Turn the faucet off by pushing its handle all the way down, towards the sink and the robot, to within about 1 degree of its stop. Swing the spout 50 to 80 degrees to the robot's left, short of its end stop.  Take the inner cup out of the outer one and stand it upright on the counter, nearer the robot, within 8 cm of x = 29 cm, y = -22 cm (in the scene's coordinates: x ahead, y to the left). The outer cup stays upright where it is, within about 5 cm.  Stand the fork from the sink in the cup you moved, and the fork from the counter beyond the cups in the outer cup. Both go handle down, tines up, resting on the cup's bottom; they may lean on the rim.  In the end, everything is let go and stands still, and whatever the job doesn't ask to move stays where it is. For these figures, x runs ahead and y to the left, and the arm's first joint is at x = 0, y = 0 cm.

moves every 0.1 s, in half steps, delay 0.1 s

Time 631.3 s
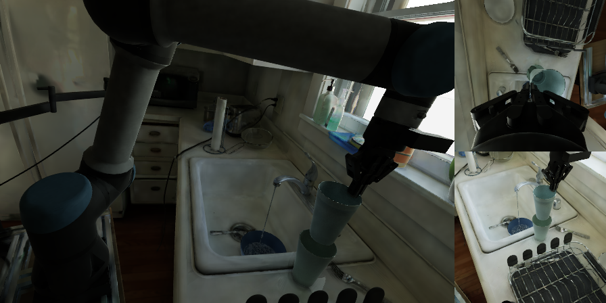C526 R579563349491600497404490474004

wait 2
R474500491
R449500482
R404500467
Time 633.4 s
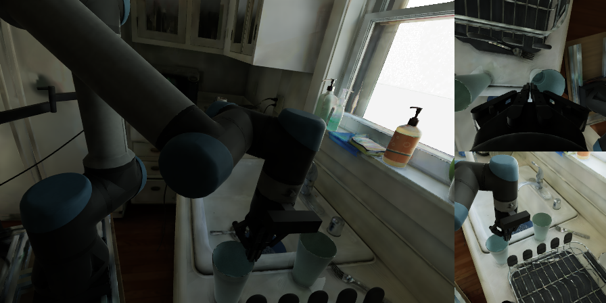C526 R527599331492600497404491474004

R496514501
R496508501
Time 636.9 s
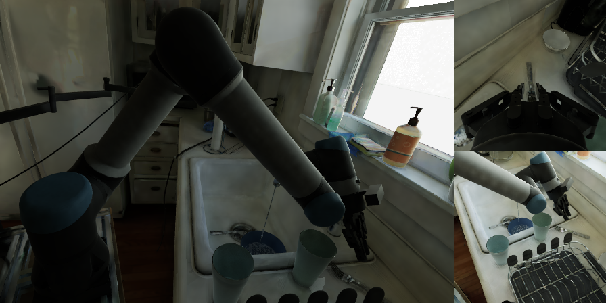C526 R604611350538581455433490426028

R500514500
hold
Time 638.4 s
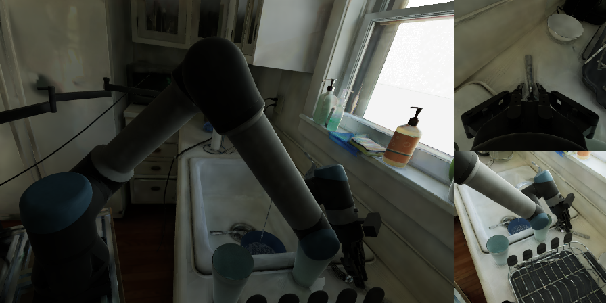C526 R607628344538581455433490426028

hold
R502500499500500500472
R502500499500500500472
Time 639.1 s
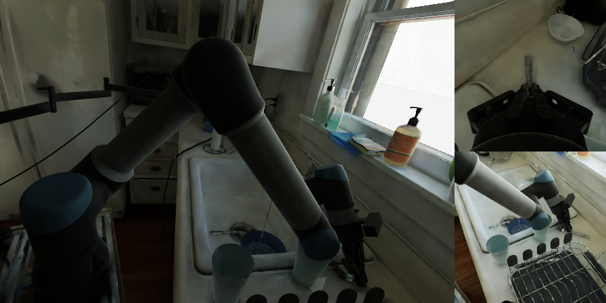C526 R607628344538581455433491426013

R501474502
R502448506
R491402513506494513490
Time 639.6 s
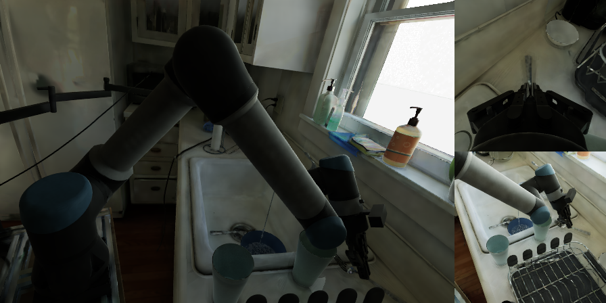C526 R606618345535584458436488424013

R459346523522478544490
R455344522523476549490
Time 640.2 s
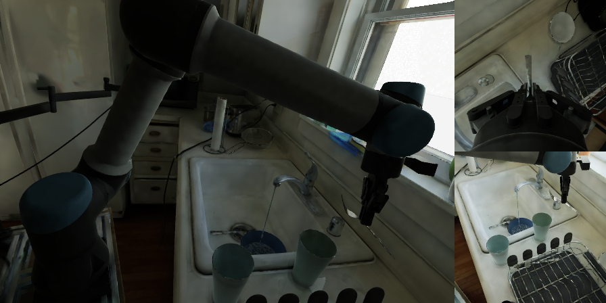C526 R593580351498598482462483409013

R398440487530468564490
R389470480530470564490
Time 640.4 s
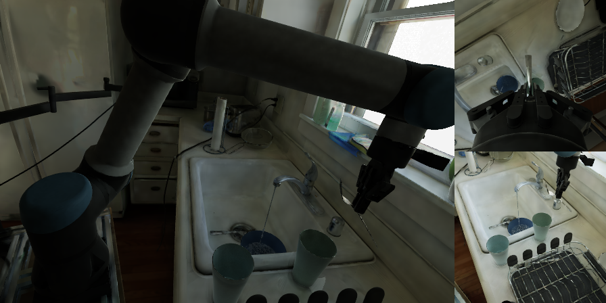C526 R584573350479597490474485404013

R393482478530472562490
R415492482522478545490
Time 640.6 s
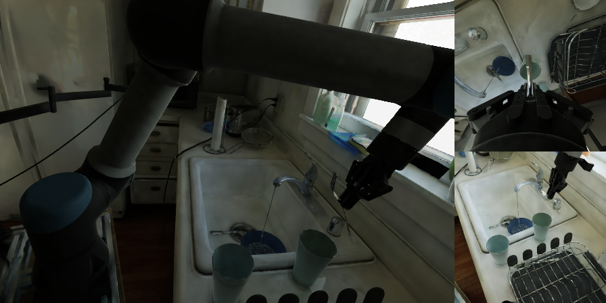C526 R571570348456590498489492401013

R440494487516484533490
R473498494509492514490
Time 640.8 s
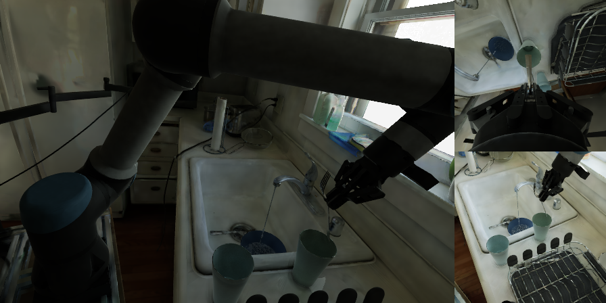C526 R566570347447585500494496400013

R489498497504496507490
hold
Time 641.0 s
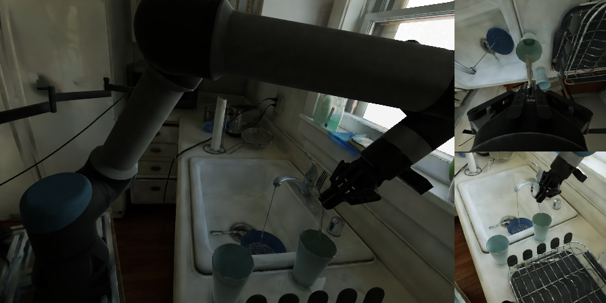C526 R564570347443582501497499400013

hold
hold
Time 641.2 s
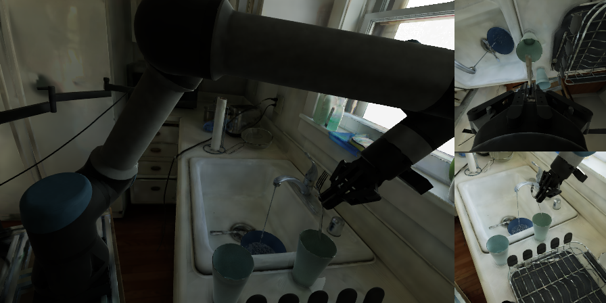C526 R564569346443582501497499400013

hold
R504528499
R506556500
R506590500
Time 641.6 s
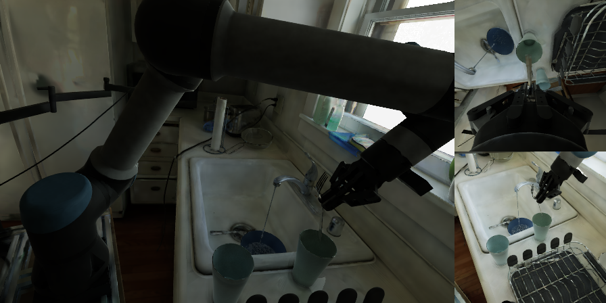C526 R564572346443582501497499400013

R506604500
R506614500
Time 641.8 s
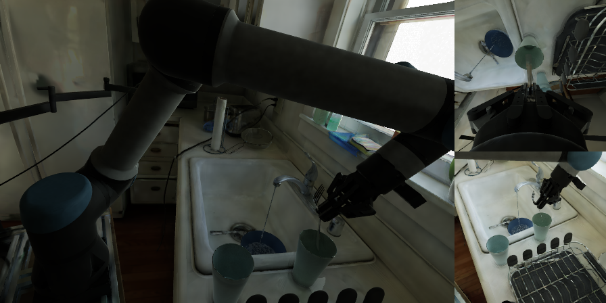C526 R565583346443582501497499400013

R509612501
R505588503
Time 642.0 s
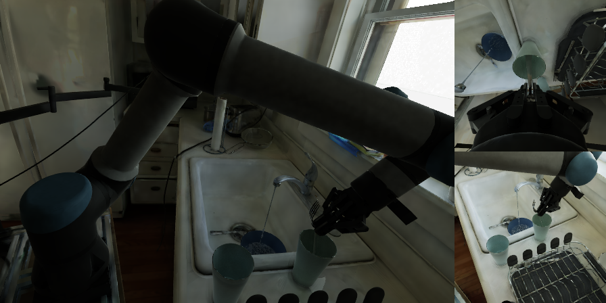C526 R566591346443582501497499400013

R502564501
R501540502
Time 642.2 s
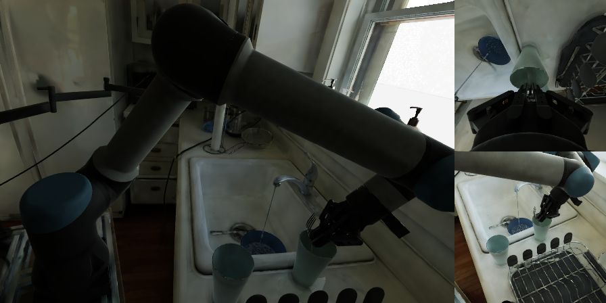C526 R566598346443582501497499400013

R501534502
R499520502
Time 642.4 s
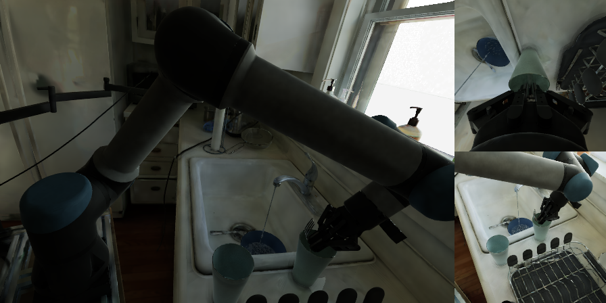C526 R567602346443582501497499400013

R499510502
hold
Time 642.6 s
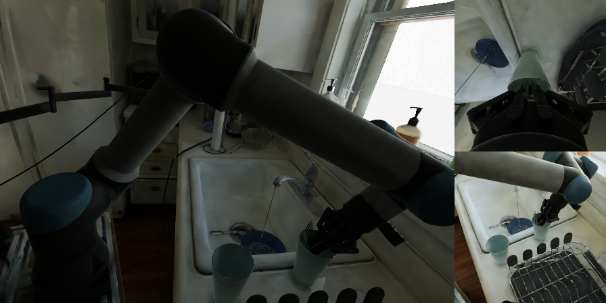C526 R567603346443582501497499400013

hold
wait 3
R498502501500500500515
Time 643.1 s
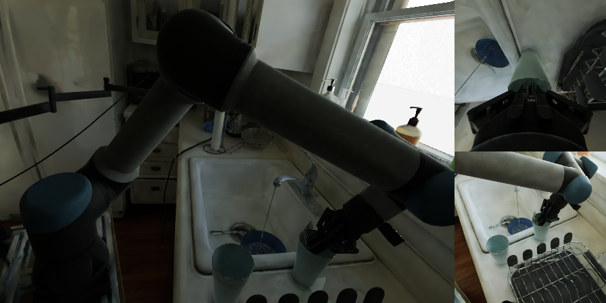C526 R567604346443582501497499400013

R498500501500500500515
R500500500500500500515
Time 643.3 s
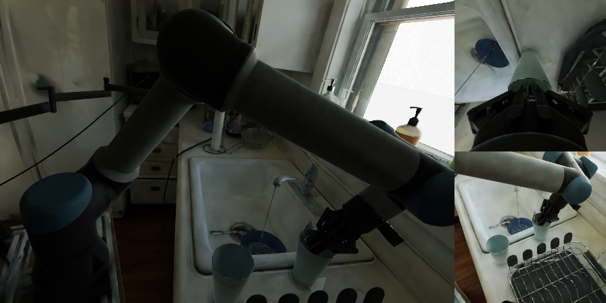C526 R566604346443582501497499400017

R500498500500500500507
R510484499
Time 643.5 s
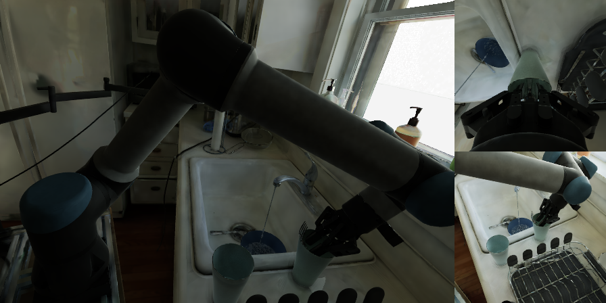C526 R566604346443582501497499400028

R521468500
R535450500
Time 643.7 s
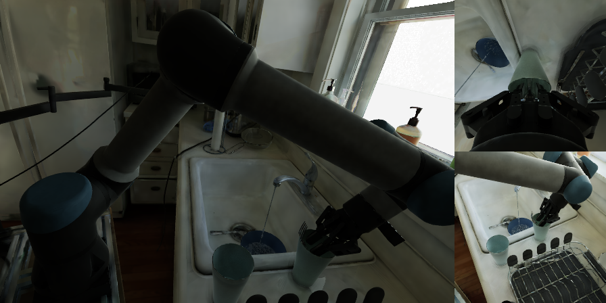C526 R567602346443582501497499400028

R542442500
R535450500
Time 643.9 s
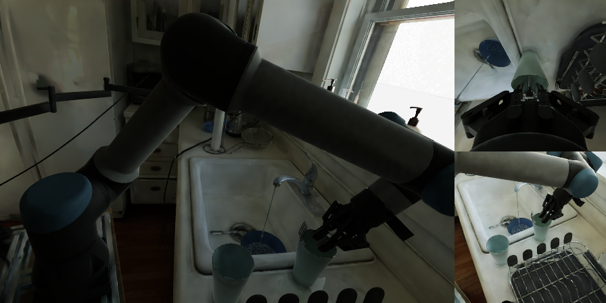C526 R570598346443582501497499400028

R527464500
R513484500
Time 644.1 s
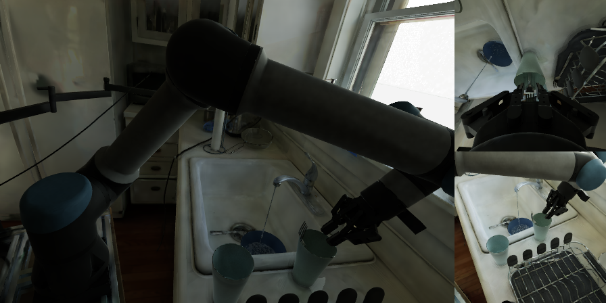C526 R574593346443582501497499400028

R506492500
hold
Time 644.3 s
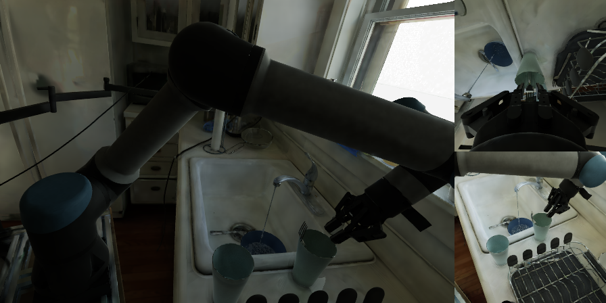C526 R575591346443582501497499400028

hold
hold
R505482522494512495472
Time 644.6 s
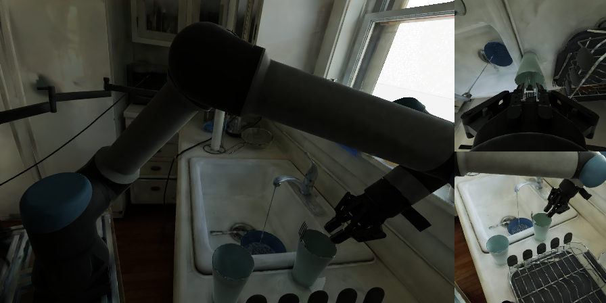C526 R575591346443582501497499400028

R509466541491524490472
R515440575486546481473
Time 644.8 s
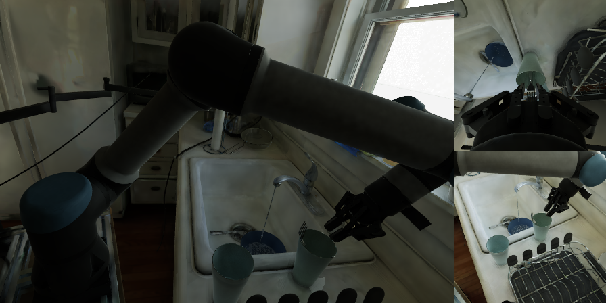C526 R575590348444583501493497400020

R520426592482560476488
R524422612478576469500
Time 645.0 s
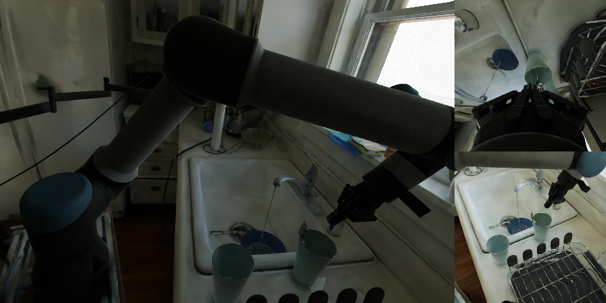C526 R577585355450586506478493403001

R525432616475580468500
R524446618472588465500
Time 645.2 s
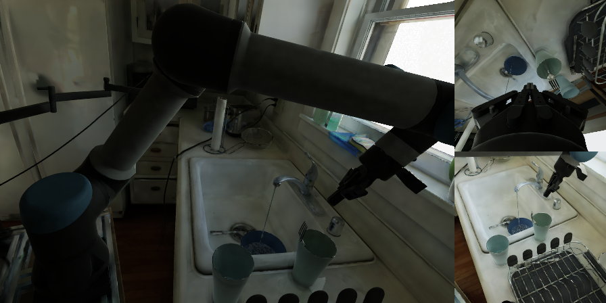C526 R579579366460591510454490412001

R526456618470592463499
R524466618470598465499
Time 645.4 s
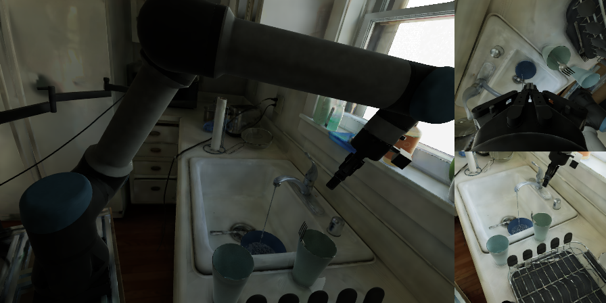C526 R581574377474596511430489429001

R525472616473598466499
R523480610478600475499
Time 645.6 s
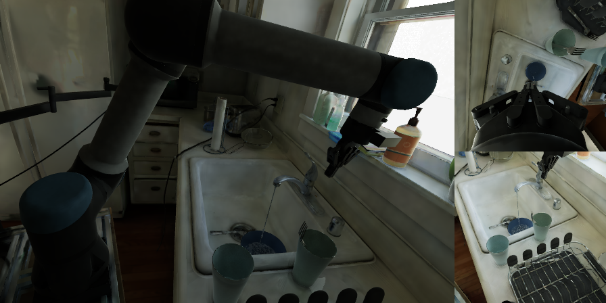C526 R584572388487599508411492456001

R524484606481602481499
R524492599489606491499
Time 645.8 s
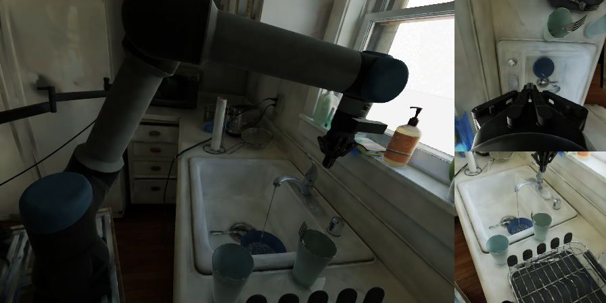C526 R586570398497600503401497487001

R525498595494608495499
R526502592500608500499
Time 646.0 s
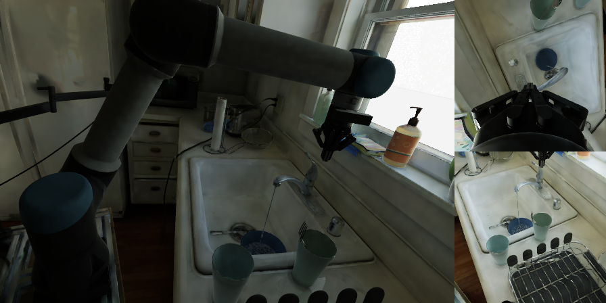C526 R588570407500600500402500521001

R526504592500608500499
R526506592500608500499
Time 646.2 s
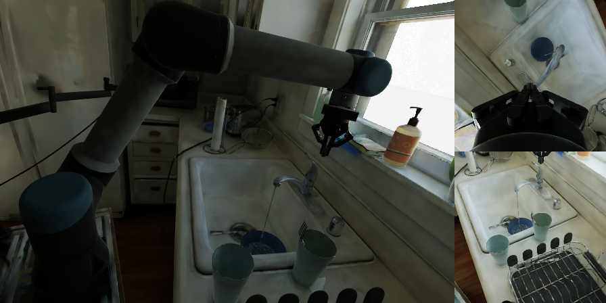C526 R591570416501600500416501554001

R526506592500608500499
R520516584500594500499
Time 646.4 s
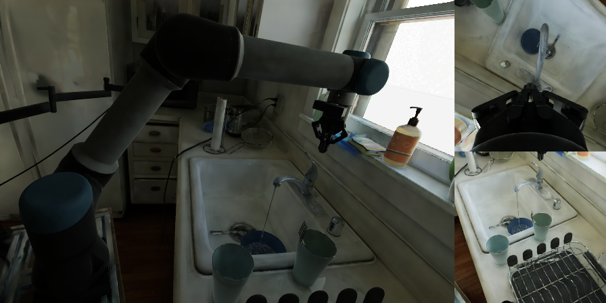C526 R593570424501600500439501579001

R515526575500580500499
R502546556498548501499
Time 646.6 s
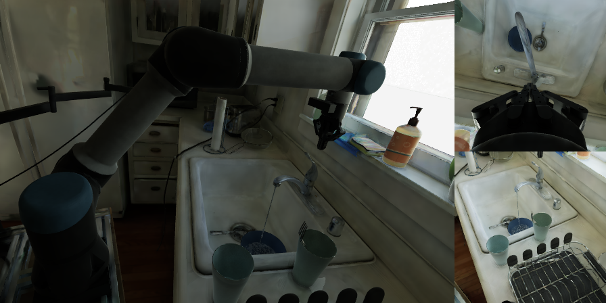C526 R595571432501600500465501594001

R498558542500526500499
R486552521500508500499
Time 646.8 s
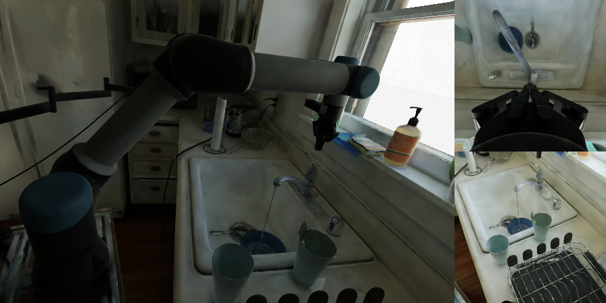C526 R595575437500600499480501598001

R481538508
R478522496
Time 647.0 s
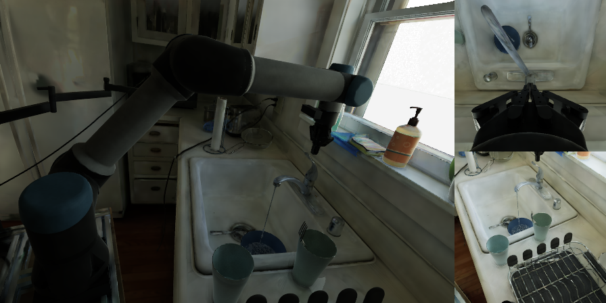C526 R594580439500600499482501598001

R480512496
R484506496
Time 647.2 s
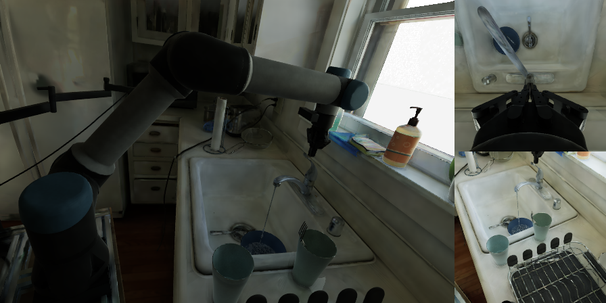C526 R592583439500600499482501598001

R489502497
R493500498
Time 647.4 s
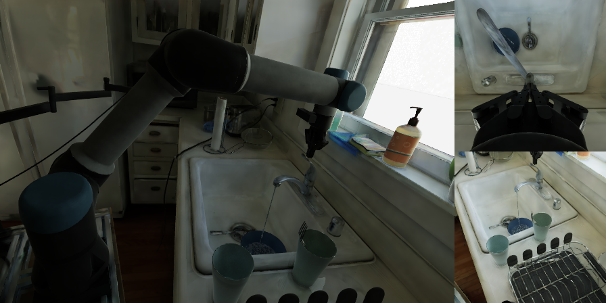C526 R591584439500600499482501598001

R496500499
R496500499
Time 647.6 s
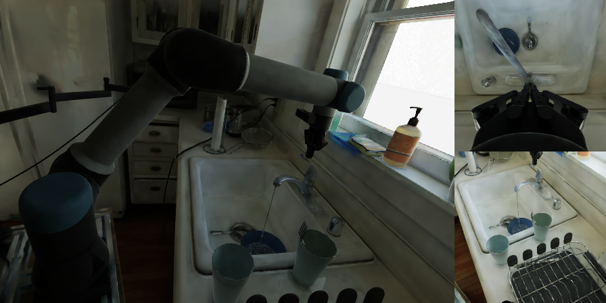C526 R590584439500600499482501598001

R496500499
R495500497
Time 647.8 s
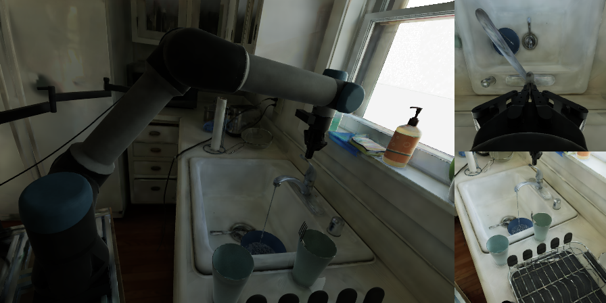C526 R590585439500600499482501598001

R496500499
R496500499
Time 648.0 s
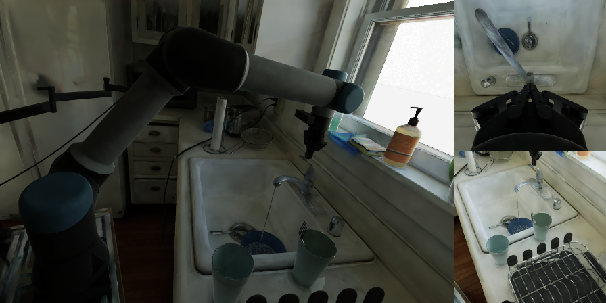C526 R590585439500600499482501598001

R496500499
R496500499
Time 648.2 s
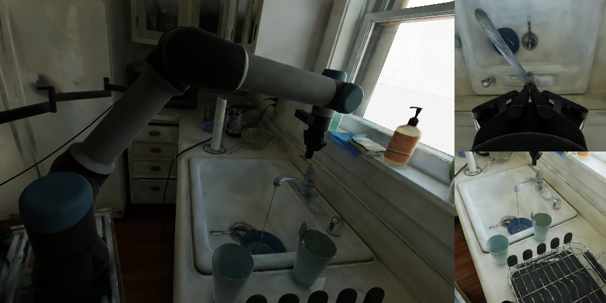C526 R590585439501600500483501598001

R496500499
R496500499
R496500499
R496500499
R496500499
R494476495499498502527
R494454494499498502527
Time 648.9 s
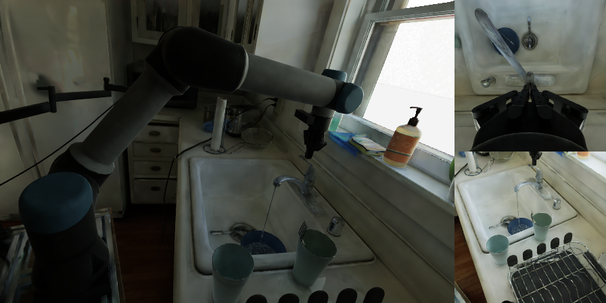C526 R590584439500600499482501598002

R482456455500500500526
R473474418499500498514
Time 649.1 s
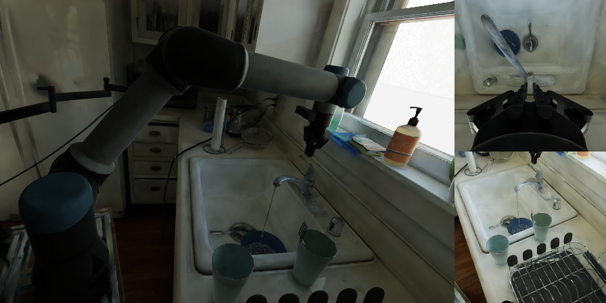C526 R589581438499600499482501598019

R460494376
R456504365
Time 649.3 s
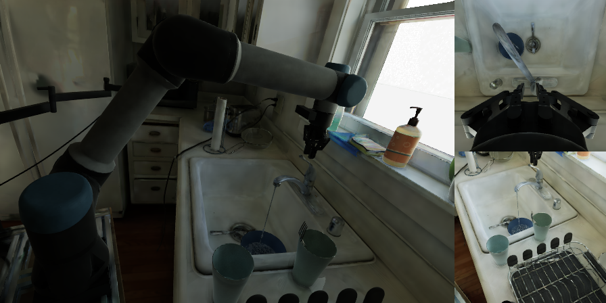C526 R586580429500600499482501598028

R454520364
R459528372
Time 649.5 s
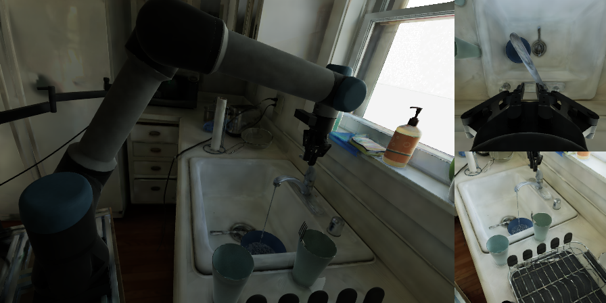C526 R582581417500600499482501598028

R469560411
R478588442
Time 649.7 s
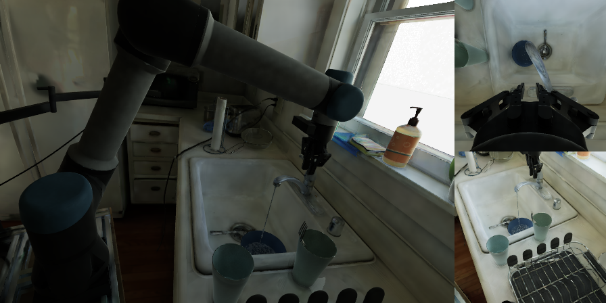C526 R578585406500600499482501598028

R472582496
R460560525
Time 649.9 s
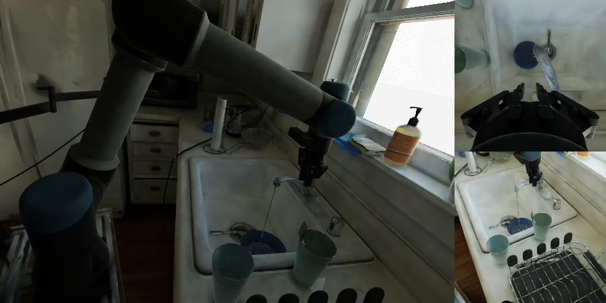C526 R576593402500600499482501598028

R443526559
R434508571
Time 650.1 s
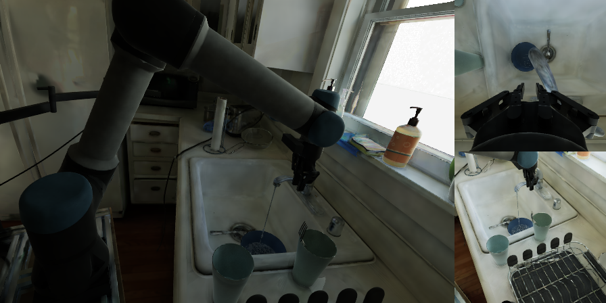C526 R572598406500600499482501598028

R433496583
R439496588
